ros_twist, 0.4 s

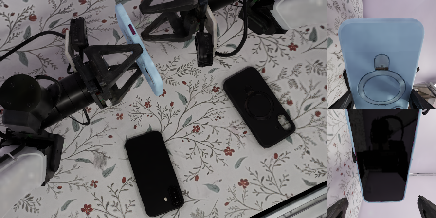R 417 -28 137, -2 100 1, -1 -1 100, 95. L 362 18 139, 8 -100 2, -1 2 100, 75. Camera 126 83 746, 23 -11 -97, -42 -91 1

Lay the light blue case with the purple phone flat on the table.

right_twist: {linear: {x: -0.021, y: 0.041, z: 0.005}, angular: {x: 0.00, y: 0.00, z: -0.02}}
right_gripper: {position: 0.095}
left_twist: {linear: {x: -0.001, y: -0.001, z: 0.001}, angular: {x: 0.00, y: 0.00, z: 0.00}}
left_gripper: {position: 0.035}
